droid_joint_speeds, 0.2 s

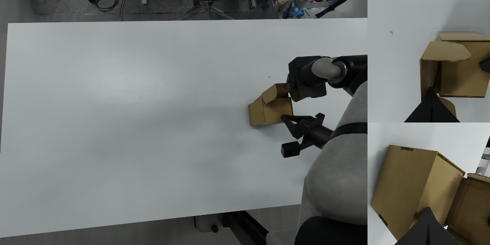R joints -49 48 -84 -131 -33 49 -24, 406 7 110, 62 35 -70, 61 34 71, 0. L joints -86 20 -82 -80 27 44 -57, 490 21 163, 2 -10 -99, -100 1 -3, 0. Camera 347 381 624, 12 -8 -99, -7 -100 7

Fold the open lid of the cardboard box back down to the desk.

[-0.01, 0.00, -0.01, 0.00, 0.01, 0.00, 0.01, 1.00, 0.12, -0.04, 0.09, 0.18, -0.08, -0.14, 0.04, 1.00]
